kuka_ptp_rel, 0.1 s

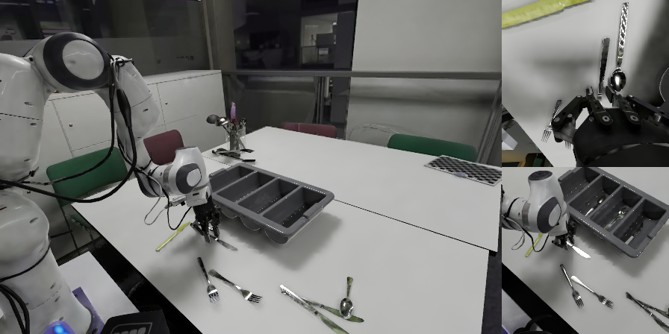R joints 11 25 -9 -138 -21 163 111, 481 2 13, 2 -18 -98, 100 5 1, 35. Camera 35 -645 639, 66 63 -42, 67 -74 -6

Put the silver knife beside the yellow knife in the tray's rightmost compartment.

GRIP(30.7)
